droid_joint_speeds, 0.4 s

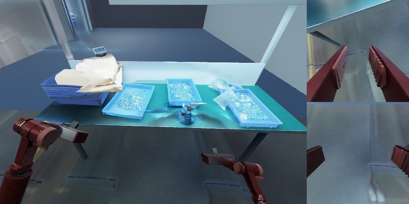R joints 117 -78 -88 -77 17 51 -7, 631 -379 -182, 66 3 -75, 1 -100 -2, 92. L joints 46 84 -70 -112 -6 108 -5, 574 374 103, 56 -2 -83, -25 -96 -15, 29. Base. Camera 138 -1 644, 79 0 -61, 0 -100 0

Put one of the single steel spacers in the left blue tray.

[0.00, 0.00, 0.00, 0.00, 0.00, 0.00, 0.00, 0.00, -0.32, 0.02, 0.02, 0.00, -0.11, 0.33, 0.03, 0.71, 0.000, 0.000, 0.000]
